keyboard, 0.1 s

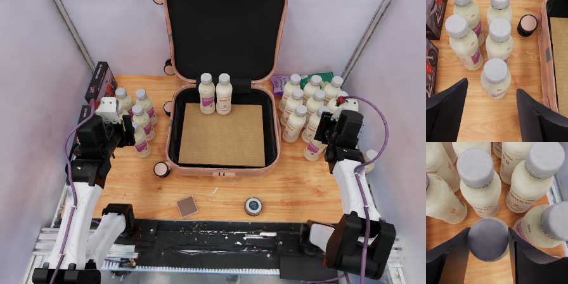R 383 777 514, 20 48 85, 97 -1 -23, 40. L -302 714 484, 3 39 92, 100 1 -4, 57. Camera 961, -1 86 51, 100 2 0

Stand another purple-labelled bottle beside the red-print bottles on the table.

R> x16
